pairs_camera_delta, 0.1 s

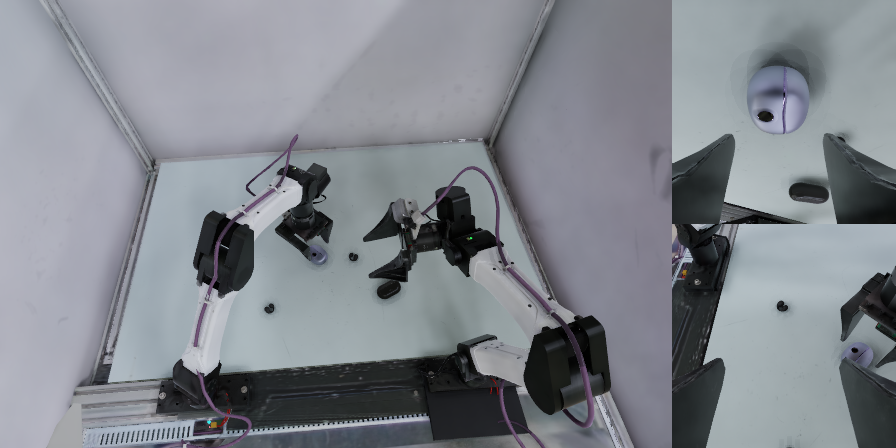R 75 66 823, -98 16 8, -9 -82 56, 85. L -56 61 1044, 0 56 83, 65 -63 43, 65. Camera 956, -2 -56 -83

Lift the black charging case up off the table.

R: rotation rx=+0.0 ry=+0.0 rz=-0.1 grip=+1 | L: position x=+0 y=-6 z=-9 rotation rx=+0.6 ry=+0.3 rz=-0.1 grip=+1
